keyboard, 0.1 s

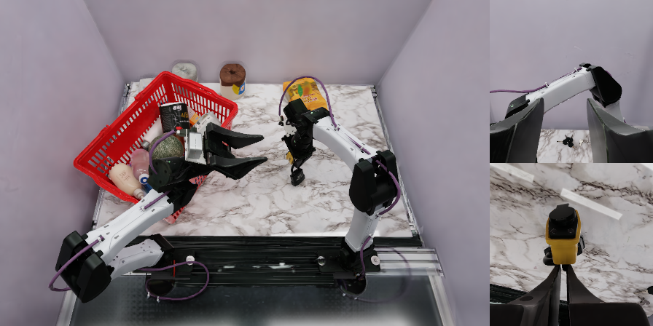R 206 877 477, -6 99 13, 90 0 44, 7. L 39 523 316, 83 -55 7, 12 6 -99, 48. Camera 973, 2 88 47, 100 -2 0

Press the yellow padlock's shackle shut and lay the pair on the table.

R> a2 f5 w5 x7
